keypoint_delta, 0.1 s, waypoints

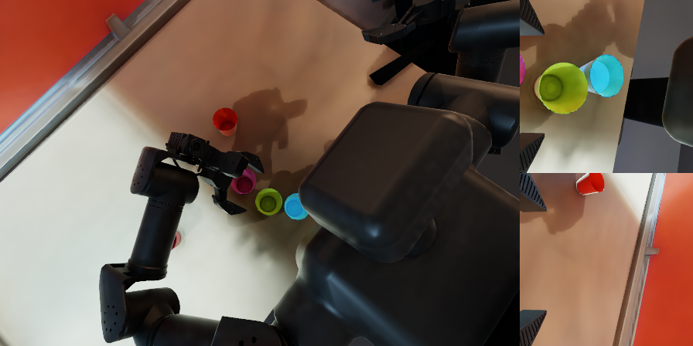R 251 552 513, -78 59 21, 26 -1 97, 108. L -11 717 96, 59 76 -26, -41 1 -91, 108. Camera 824, 0 98 21, 100 0 0

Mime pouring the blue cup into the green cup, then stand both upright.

L499502499496500497497503497
